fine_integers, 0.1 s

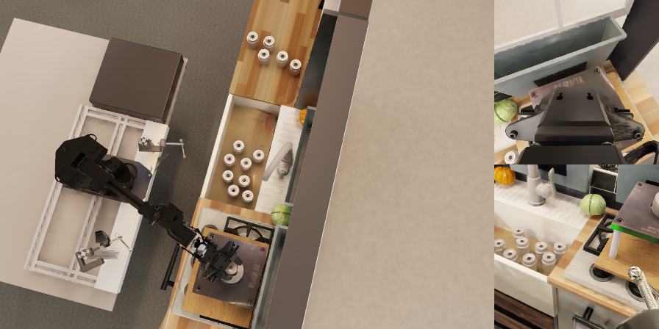R 367 -145 218, 60 -25 -76, -39 -92 -1, 29. Camera 399 -114 1241, -5 20 -98, 97 24 0
36698,-14456,21779,27770,-5648,10183,2926

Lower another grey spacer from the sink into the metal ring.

36555,-15052,21971,27611,-5746,10312,0
